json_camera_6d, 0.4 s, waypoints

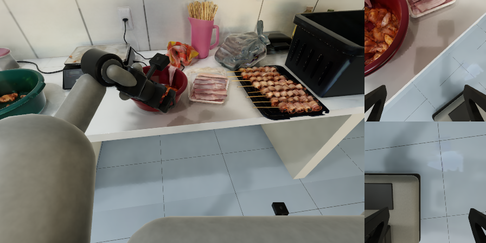R 351 431 682, 2 46 89, 100 -1 -2, 89. L -65 -71 577, 38 15 91, 82 41 -41, 89. Base. Camera 541, -1 -70 -71
{"right": {"position": [0.351, 0.431, 0.682], "rotation": [-0.002, -0.886, 0.464, 1.000, -0.011, -0.017], "gripper": 0.089}, "left": {"position": [-0.065, -0.071, 0.577], "rotation": [0.431, -0.902, -0.033, 0.819, 0.406, -0.406], "gripper": 0.089}, "base": [0.000, 0.000, 0.000]}

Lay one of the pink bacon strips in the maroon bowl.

{"right": {"position": [0.351, 0.431, 0.682], "rotation": [-0.001, -0.885, 0.465, 1.000, -0.011, -0.018], "gripper": 0.089}, "left": {"position": [-0.065, -0.071, 0.576], "rotation": [0.431, -0.902, -0.033, 0.819, 0.406, -0.406], "gripper": 0.089}, "base": [0.019, 0.006, -0.022]}
